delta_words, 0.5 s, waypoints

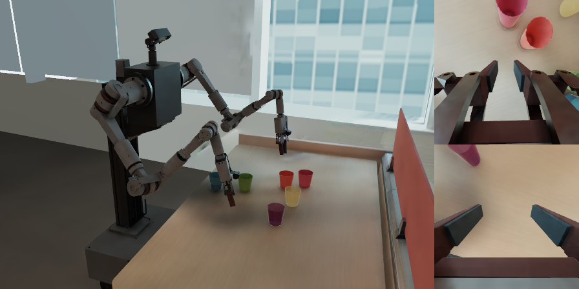R 62 727 1342, 26 97 -1, -2 0 -100, 78. L 362 753 1952, 10 98 -18, -62 -8 -78, 28. Base. Head 0 56. Camera 911, 0 34 94, 100 0 0

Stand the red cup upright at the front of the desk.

R right 0 L right 19 down 13 near 95 tipnear 1 ccw 2 tipleft 4 close 1 B500500499 E500499
